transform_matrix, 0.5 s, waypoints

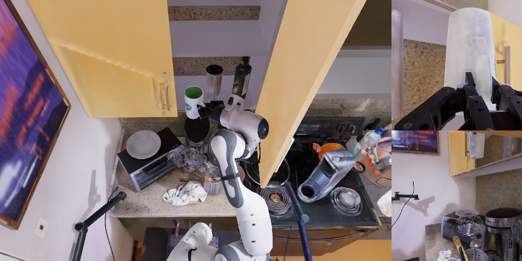R 497 -47 733, 69 61 -39, -66 75 1, 14. Camera -254 -26 1528, 61 0 -79, 0 -100 0
matrix: -0.297 -0.664 0.686 0.497 -0.253 0.748 0.614 -0.047 -0.921 0.008 -0.390 0.733; gripper: 0.014

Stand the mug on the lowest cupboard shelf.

matrix: -0.310 -0.634 0.709 0.596 -0.251 0.774 0.582 -0.022 -0.917 0.003 -0.398 0.737; gripper: 0.000
